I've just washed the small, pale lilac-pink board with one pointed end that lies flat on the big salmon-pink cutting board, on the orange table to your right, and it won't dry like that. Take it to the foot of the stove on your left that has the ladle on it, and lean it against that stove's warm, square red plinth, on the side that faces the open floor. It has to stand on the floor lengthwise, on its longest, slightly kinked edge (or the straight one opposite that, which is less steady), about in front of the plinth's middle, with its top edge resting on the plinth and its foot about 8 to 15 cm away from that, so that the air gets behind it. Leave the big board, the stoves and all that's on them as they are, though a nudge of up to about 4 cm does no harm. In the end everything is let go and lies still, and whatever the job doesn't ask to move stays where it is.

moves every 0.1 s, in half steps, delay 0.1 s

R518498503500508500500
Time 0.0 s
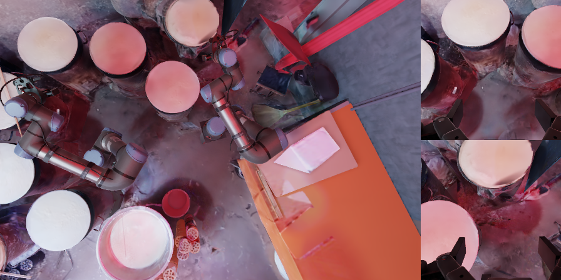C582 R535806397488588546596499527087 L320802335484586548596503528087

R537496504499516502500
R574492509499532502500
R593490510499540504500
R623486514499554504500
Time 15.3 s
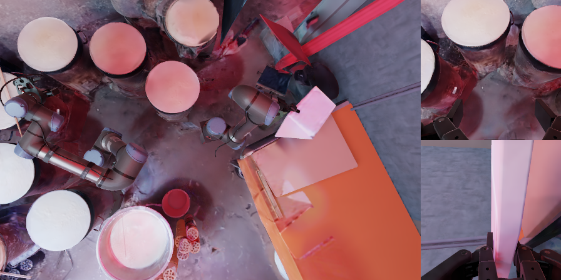C582 R680847326594517469484599504022 L320802335484586548596503528087

R482440574507488516490
R487462551502492511490
R480442574506490517490
R483464549504494512490
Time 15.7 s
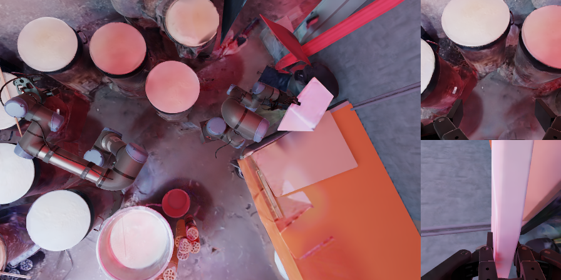C582 R677839337593526476474597505022 L320802335484586548596503528087

R473436580509490521490
R463434595506488528490
R450410622510486536490
R440418621508488540490
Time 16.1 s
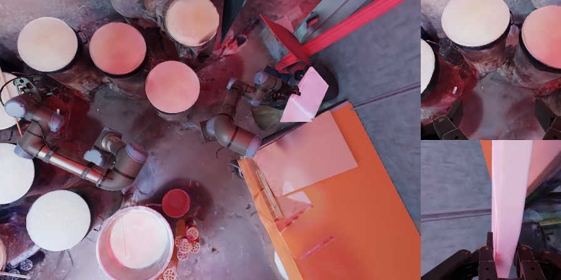C582 R672829352590541483459591506022 L320802335484586548596503528087

R437420619509488542490
R428424618509492544490
R425428617509494544490
R416436616507498543490
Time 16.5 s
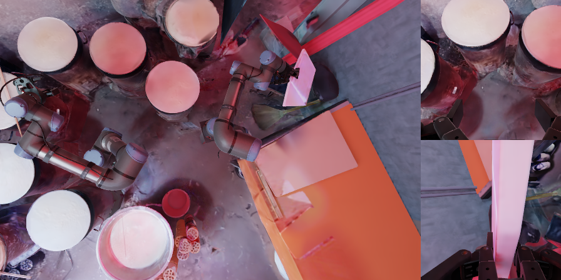C582 R660815374576565491436576507022 L320802335484586548596503528087

R412440612507500543490
R402446610507506543490
R396450608507510543490
R387460602507510542490
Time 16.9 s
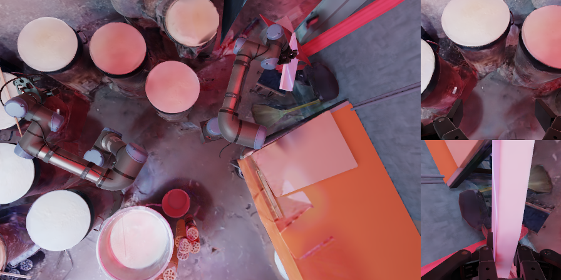C582 R643804394555583494417555511022 L320802335484586548596503528087

R384462599507510542490
R378472594507512542490
R374476593507512543490
R366486585509512544490
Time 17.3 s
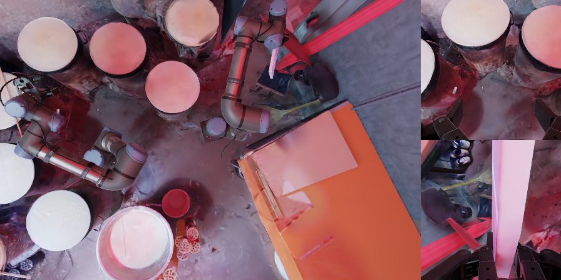C582 R621798412530595495407530519022 L320802335484586548596503528087

R364490580511512543490
R358494572511514543490
R356496566512514541490
R353498559514514542490
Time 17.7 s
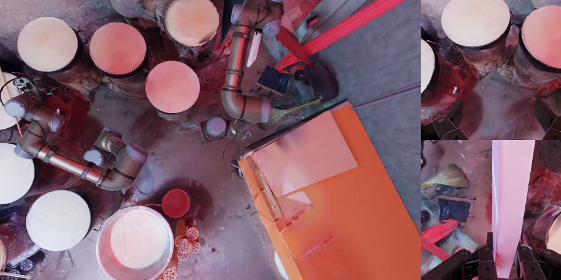C582 R596796427502600500404502528022 L320802335484586548596503528087

R350500555515514540490
R347500546515516540490
R347498541516518541490
R346500532519518540490
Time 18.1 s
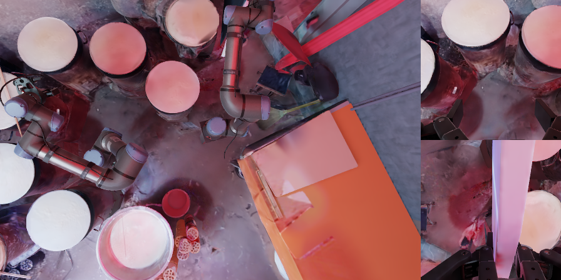C582 R568796437477597510410475536022 L320802335484586548596503528087

R344502525519518540490
R342504516520518538490
R342506509520518538490
R343506501520518536490 L508496512499504491500
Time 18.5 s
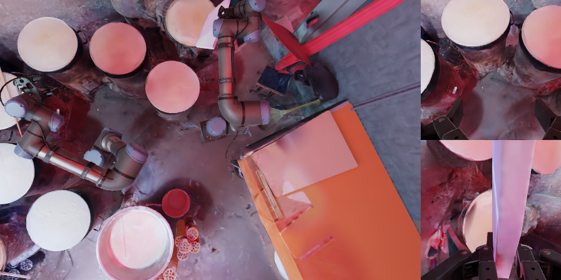C582 R539797441456586525424449541022 L320802335484586548596503528087

R345508496520518536490 L516492525498508482500
R344510487522516537490 L525486542498512473500
R345510480523512535490 L527484547497514469500
R346510470523506535490 L537478559497518458500
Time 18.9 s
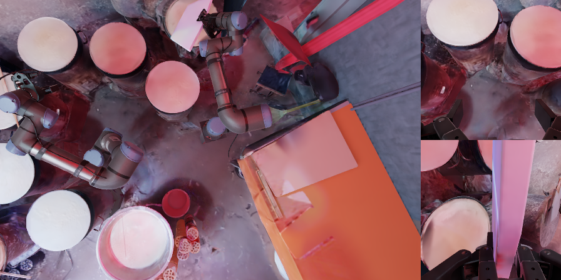C582 R511800440441570541443428540022 L323801340496588547597492523087

R348510465523504535490 L543476571495520451500
R352512455523498535490 L549472579496522445500
R352512449521494534490 L550472582496524445500
R357512442522490532490 L550470582496524445500
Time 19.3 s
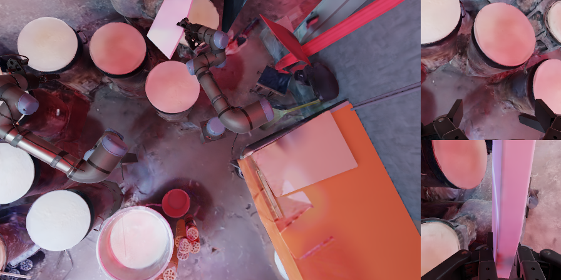C582 R483802433429548551461413529022 L331796352530585543592462511087

R357512438521490534490 L550470582496524445500
R362510429521488534490 L550470582494524444500
R364510424521488534490 L550468582495524442500
R370510415521488534490 L550468582495524442500
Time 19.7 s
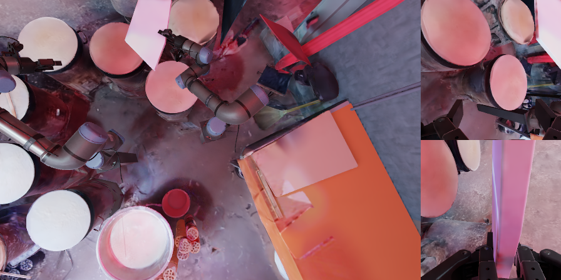C582 R457804421417525550479403514022 L341790367564569533573432500087

R371508411519488533490 L548468581496524443500
R378506405517488534490 L546470580496524445500
R382506405517488534490 L543472577497522447500
R398506413514490529490 L536478563496518455500
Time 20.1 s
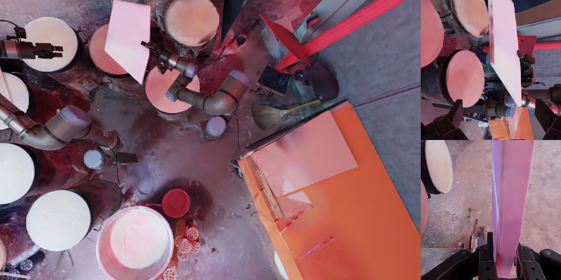C582 R434805405411500545500400501022 L349784382589542519544410494087

R410504427514492525490 L531482553497514464500
R437500448510496519490 L523486541498512473500
R453500460507496516490 L520486538499510476500
R479500481503498508490 L511492521499506485500
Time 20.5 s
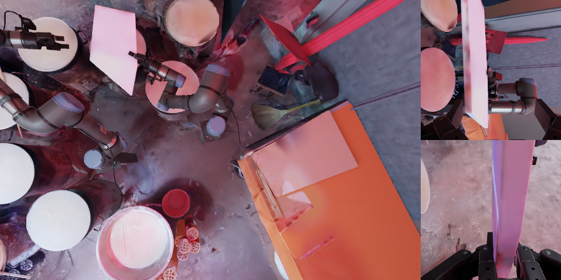C582 R418806392410483540515401493022 L355781391597521510522403493087

R490498492 L505498510498502493500
hold
hold
hold
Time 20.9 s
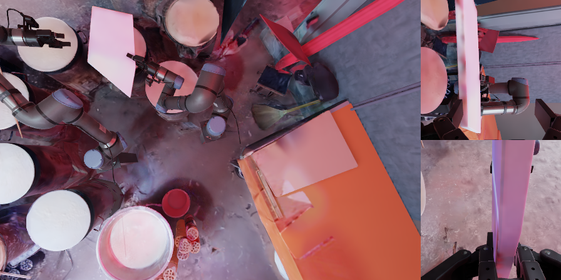C582 R417806390410481539518402492022 L356780393598517508517402493087

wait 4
L508516501
L518530505
L531556508
L541568510499500502500
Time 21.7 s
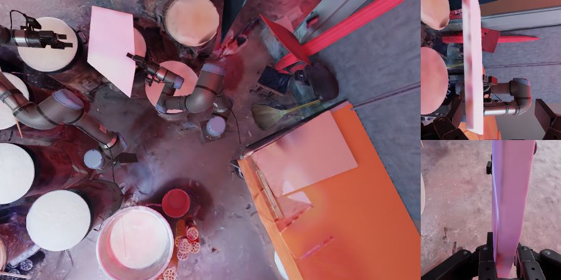C582 R417806390410481539518402492022 L357784394598516508517402493087

L552570510499500504472
L558560510499500504472
L562538507499500502474
L562524505500500500490
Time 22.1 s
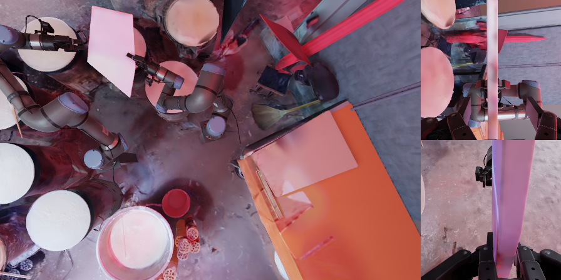C582 R417806390410480539518402492022 L366796396598518508519402494064

L561510502
L563510503
L555506502
L549506502
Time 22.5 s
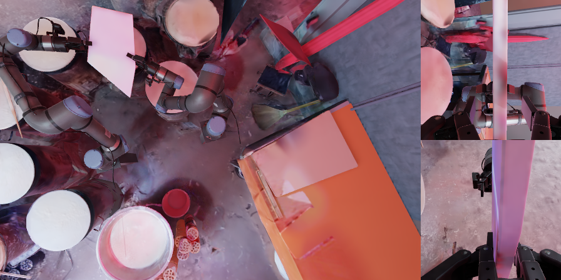C582 R417806390410480539518402492022 L378800397598518508519402494059

L525502501500500500460
L513500501500500500460
L501498498500500500460
L501498498500500500460
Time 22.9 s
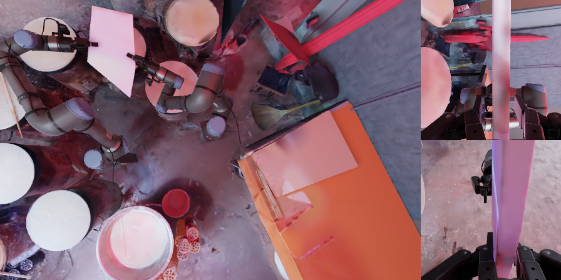C582 R417806390410480539518402492022 L382800397598518508519402494035

L501498498500500500472
L501498498500502500475
L501498498502502501475
L500500500502500501475
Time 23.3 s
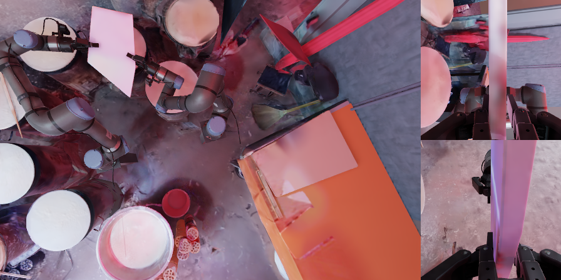C582 R417806390410480539518402492022 L382800397598518508518402494024

hold
hold
hold
hold
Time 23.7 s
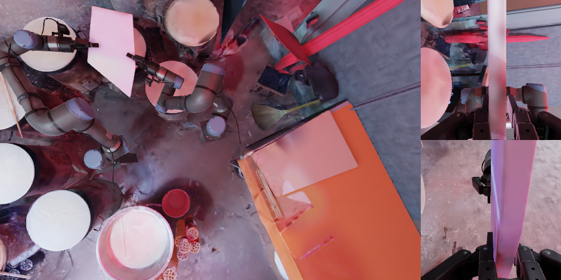C582 R417806390410480539518402492022 L382800397598518508519402493024

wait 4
R500500500500500500520
R500500500500500500520
R515504495500500500540
R528506487500500500540
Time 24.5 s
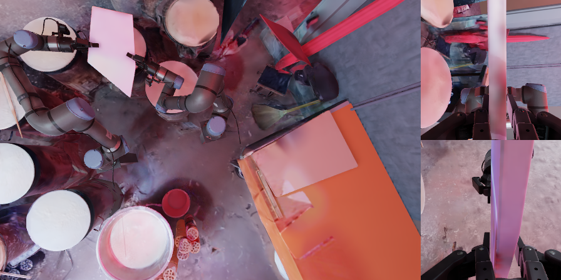C582 R417806390410480539518402492036 L382800397598518508519402493024

R552512477500500500540 L484502492500502506490
R565512470500500500532 L468504483499502513490
R575516467500500500520 L436508466501502524490
R575514467500500500507 L417510455501502530490
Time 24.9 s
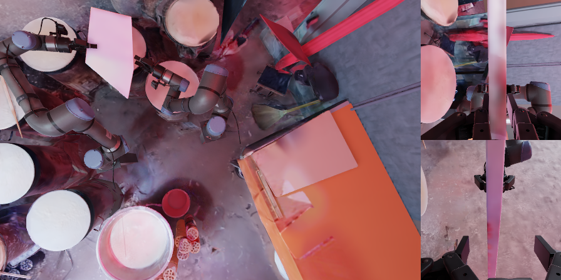C582 R426808386410480539518402492084 L378801395597523507524403493024

R559512476 L388516439502504539490
R544508481 L376520433500504545490
R521504491 L369532423503504548490
R510502495 L372542420501504548490
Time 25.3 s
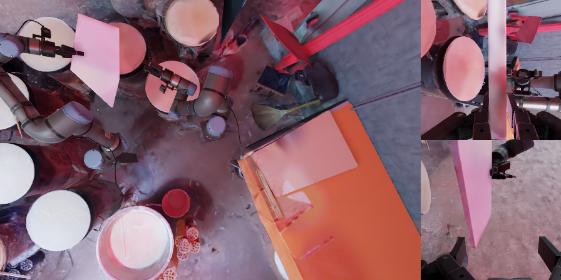C582 R436810382410480539518402492087 L358804384588547505547412492024

L377556418501506548490
L379560419501506548490
L386568417502504546490
L389572416502504544490
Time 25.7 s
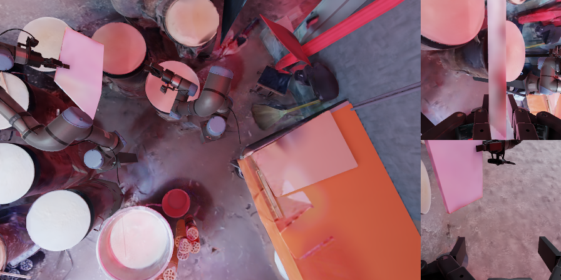C582 R437810382410480539518402492087 L336815369570571503571430489024

L393578416502504544490
L393580416502506544490
L399586418500504543490
L401592419501504541490
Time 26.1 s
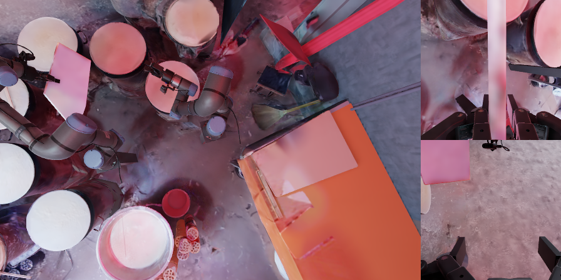C582 R437810382410480539518402492087 L316829354548588502587453486024

L409602424500504539490
L414608430501504535490
L424620441501502530490
L431628445502502529490
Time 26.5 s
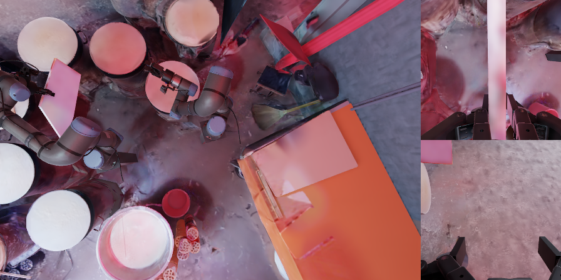C582 R437810382410480539518402492087 L300848341526597502595475483024

L444636457499502523490
L451640461500502522490
L461646474501502515490
L468650477501502513490
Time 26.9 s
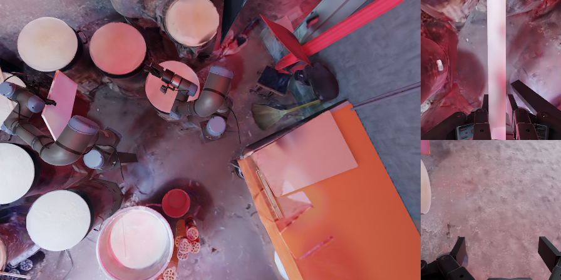C582 R437810382410480539518402492087 L289873333511599502598490482024

L477652487499502508490
L483654489500500506490
L489654496
L493654497
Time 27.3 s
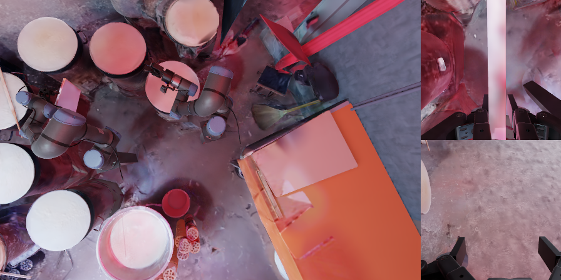C582 R437810382410480539518402492087 L285901330505600502598495482024

L496654500499502502490
L496656500
L496656500499500504490
L496656500
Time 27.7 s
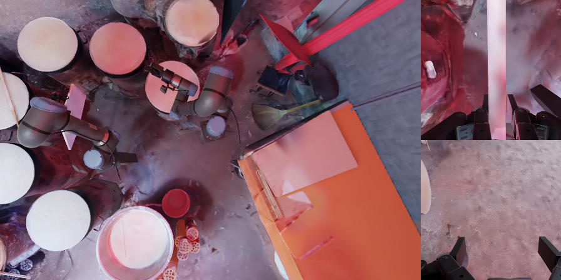C582 R437810382410480539518402492087 L284930331504600502598497481024

L496656500
L494654500501502503490
L494654500
L494654500
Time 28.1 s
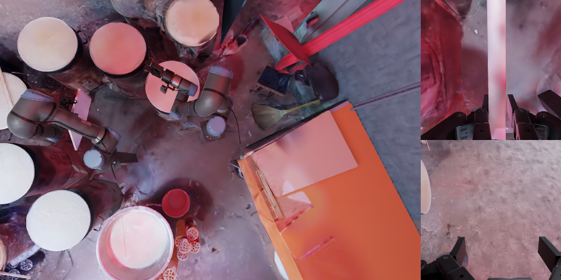C582 R437810382410480539518402492087 L283958331502600502598498481024

L489656500
L487656501
L482654502499500502490
L481654504
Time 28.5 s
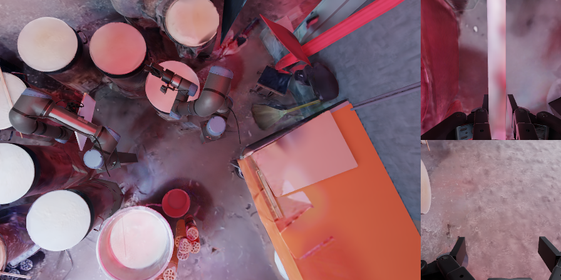C582 R437810382410480539518402492087 L281986331502600503598499481024

L475654503
L473654504
L468650505
L468648505
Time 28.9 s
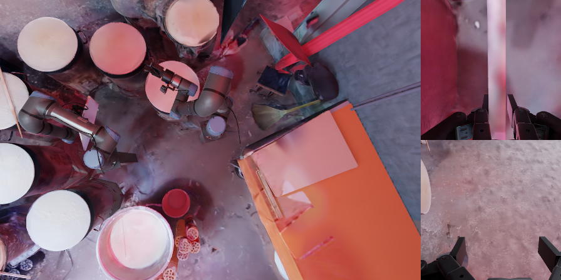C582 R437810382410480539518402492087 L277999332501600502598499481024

L473628504
L477612504
L484580502
L487560499
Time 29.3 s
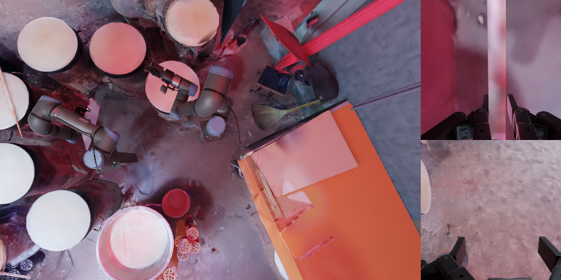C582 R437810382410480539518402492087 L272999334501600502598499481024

L494528498
L497512497
L501502498
hold
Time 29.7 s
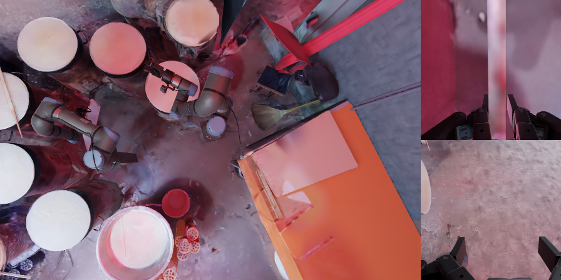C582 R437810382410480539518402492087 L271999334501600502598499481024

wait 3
L496514500
L493528502
L489542502
L490546503
L493540502
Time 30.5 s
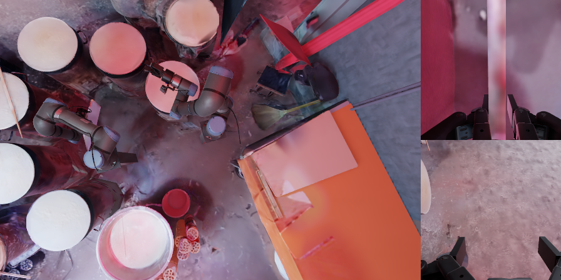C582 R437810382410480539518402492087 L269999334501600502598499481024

L498530499
L501520498
L500518500
L500512500499500502514
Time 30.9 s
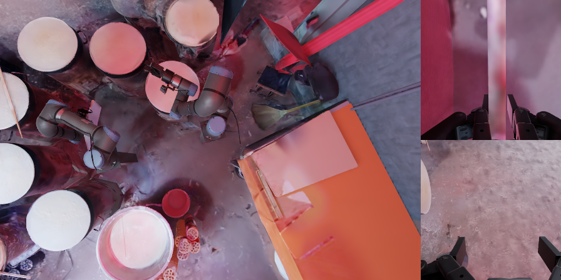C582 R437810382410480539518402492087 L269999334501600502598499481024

L500506500499500502508
L500500500500500500508
hold
hold
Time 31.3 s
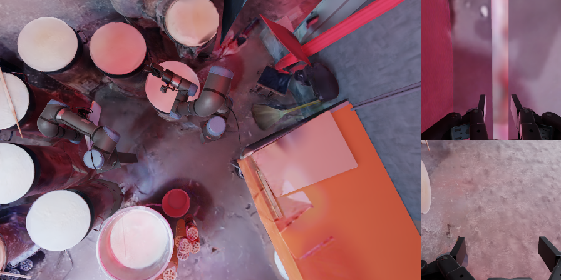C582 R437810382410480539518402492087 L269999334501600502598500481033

hold
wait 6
L489500502502500507500
L480498503503498514500
L471498504505498521509
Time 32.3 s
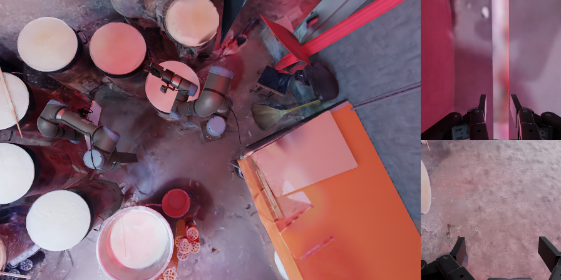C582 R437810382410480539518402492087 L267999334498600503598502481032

L473500504503498520509
L473502504503500520513
L470504506503500520505
L473506504504500523510
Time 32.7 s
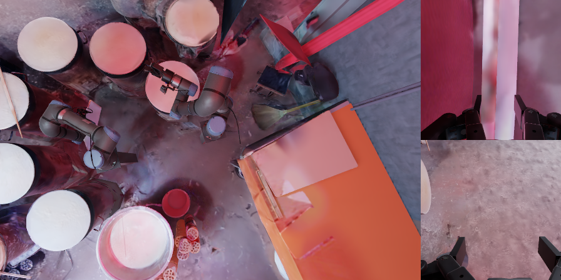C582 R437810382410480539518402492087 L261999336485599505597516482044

L473506504504500523506
L475508503504500523510
L475508503505500521505
L480510503504500519512
